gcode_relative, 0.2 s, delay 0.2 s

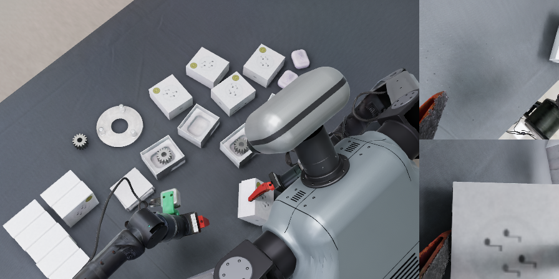R 155 2 62, 17 80 -57, 45 45 77, 88. L 218 204 132, -1 -42 -91, -51 -78 37, 91. Camera -81 399 1390, 32 -28 -90, -66 -75 0

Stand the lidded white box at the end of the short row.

T1 G91 G1 X0.0 Y0.0 Z0.0 A0.0 B0.0 C0.0 S46.2
T2 G91 G1 X-5.9 Y-36.9 Z-8.9 A-2.1 B6.2 C-5.7 S91.6
